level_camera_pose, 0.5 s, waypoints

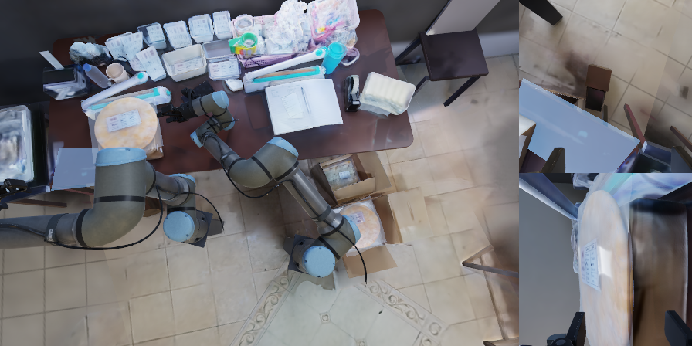R -453 1149 491, -95 28 -16, 28 96 4, 68. L -848 920 93, 0 100 0, -81 0 -59, 88. Camera 1258, 0 98 20, 100 0 0
R387787373405528484528596504068 L288730273500600500419500441088

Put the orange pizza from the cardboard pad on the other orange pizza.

R377790371405528484528596504068 L288730273501600500420500441088
